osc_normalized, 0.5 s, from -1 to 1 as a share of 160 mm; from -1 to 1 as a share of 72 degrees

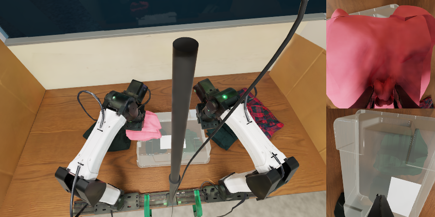R 255 -154 270, 27 5 -96, -96 -4 -27, 0. L 272 110 283, 29 -9 -95, 93 -19 31, 20. Camera -110 26 925, 56 -3 -82, -8 -100 -3

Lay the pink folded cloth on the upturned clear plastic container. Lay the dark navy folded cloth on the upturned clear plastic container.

[-0.014, -0.006, -0.126, -0.005, 0.007, 0.001, 1.00, -0.009, -0.075, -0.224, 0.019, 0.027, -0.020, 1.00]
